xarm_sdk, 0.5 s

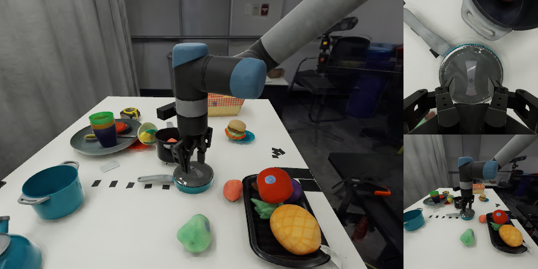R 595 -137 64, -1 0 -100, -60 -80 0, 51. Camera 547 338 427, 5 -87 -50, -100 -6 0
arm.set_servo_cartesian([594.6, -136.8, 64.4, 179.8, 0.6, -36.9])
arm.set_gripper_position(508)

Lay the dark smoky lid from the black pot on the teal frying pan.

arm.set_servo_cartesian([595.4, -137.4, 140.4, 179.9, 0.3, -36.9])
arm.set_gripper_position(506)
